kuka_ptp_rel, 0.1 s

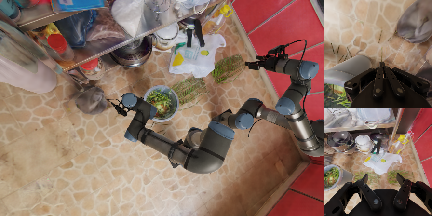R joints -73 -53 -111 -76 81 15, 374 -316 582, 51 0 -86, -2 -100 -1, 88. L joints -57 -102 -114 -56 85 -78, 505 386 231, 3 -10 -100, 94 34 -1, 3. Camera 415 509 1404, -4 -25 -97, -47 -85 24

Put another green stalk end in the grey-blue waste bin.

L: PTP_REL {A1 -1.21, A2 2.37, A3 0.92, A4 -3.14, A5 -0.02, A6 -1.23}
L: GRIP(2.5)
